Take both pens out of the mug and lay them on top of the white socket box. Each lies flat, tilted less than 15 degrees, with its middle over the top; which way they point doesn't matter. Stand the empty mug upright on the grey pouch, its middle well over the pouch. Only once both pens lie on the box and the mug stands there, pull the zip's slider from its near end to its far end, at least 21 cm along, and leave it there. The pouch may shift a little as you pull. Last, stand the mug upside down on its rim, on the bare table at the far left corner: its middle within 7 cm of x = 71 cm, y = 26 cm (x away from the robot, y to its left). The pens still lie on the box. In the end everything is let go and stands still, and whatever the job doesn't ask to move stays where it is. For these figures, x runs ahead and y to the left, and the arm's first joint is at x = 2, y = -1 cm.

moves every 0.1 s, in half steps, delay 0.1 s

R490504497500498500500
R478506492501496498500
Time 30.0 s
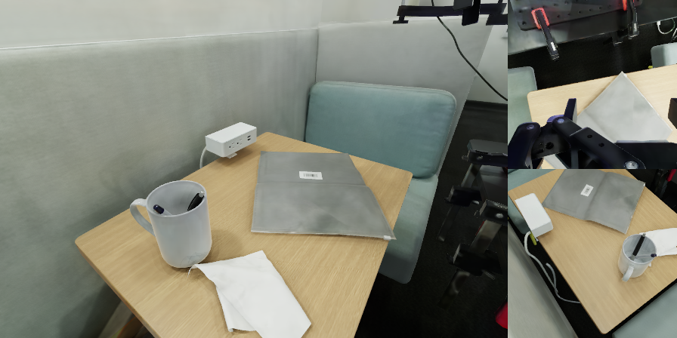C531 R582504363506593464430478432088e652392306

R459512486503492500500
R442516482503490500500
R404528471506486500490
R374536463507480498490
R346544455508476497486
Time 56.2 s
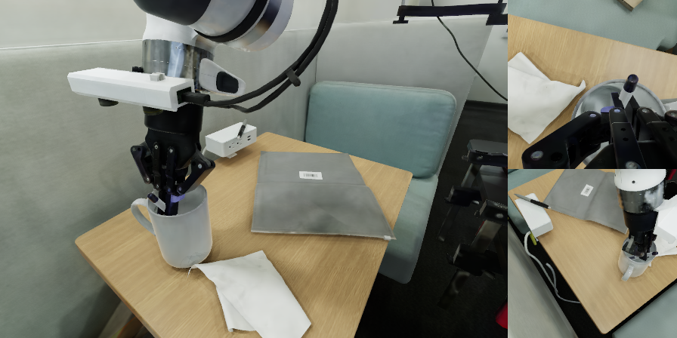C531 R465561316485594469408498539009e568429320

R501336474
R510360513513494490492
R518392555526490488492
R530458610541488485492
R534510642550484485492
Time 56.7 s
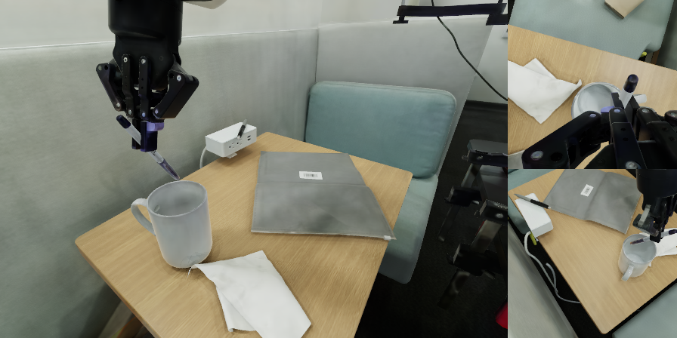C531 R464535319487596475406497535009e576418318

R534544661557482483492
R533558665560482483492
R525560664561482484492
R517558662561480487492
R511558662563478488492
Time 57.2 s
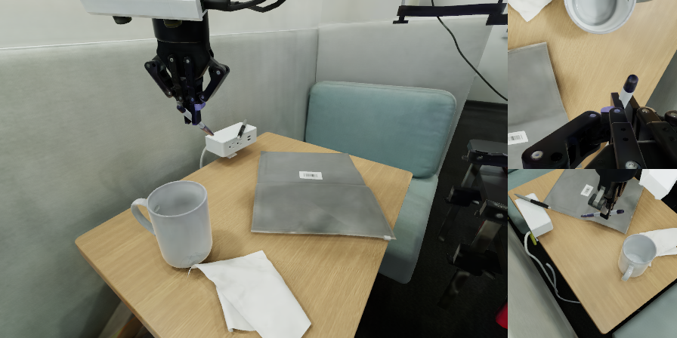C531 R472539350498600509403495523009e575418317

R509556665563478488492
R509554668563478488492
R507552670563478488492
R505552657559478490492
R500554645554480489492
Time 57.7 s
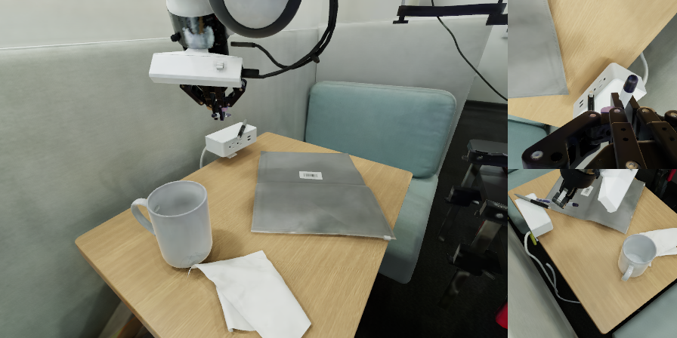C531 R478549382502589545401497510009e568427314

R491558608541484493492
R479560580530486496492
R470554551520490498492
R467548532514492499492
R465540520511492499492
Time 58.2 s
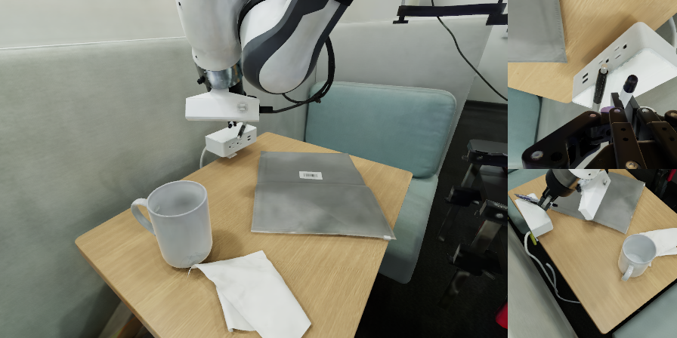C531 R483560400503580560400500504009e562438312

R466536515508494499492
R468532512507494501492
R468532512507494501492
R471524509506494502492
R471518509504494501492
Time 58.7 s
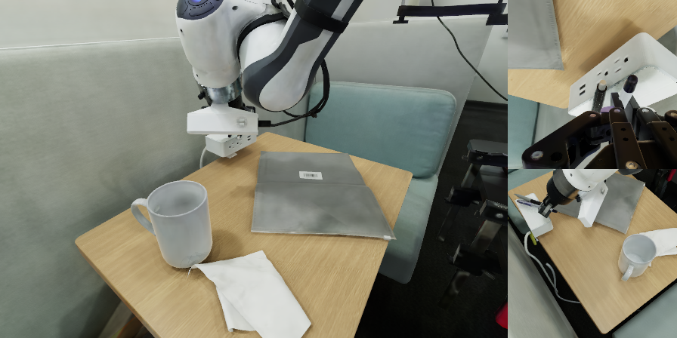C531 R482565401502578562400500503009e560444312

R472510508504494501492
R472506508504496501492
R472506508504496501492
R474506506504496501492
R479508506
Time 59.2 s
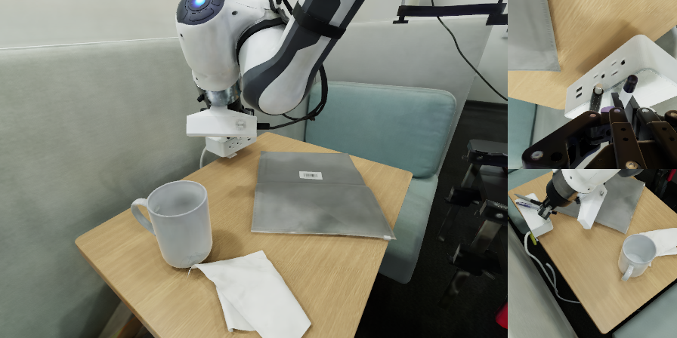C531 R481566401502578562400500503009e559445313

R486508504
R492506503
R497500503
hold
R503498500
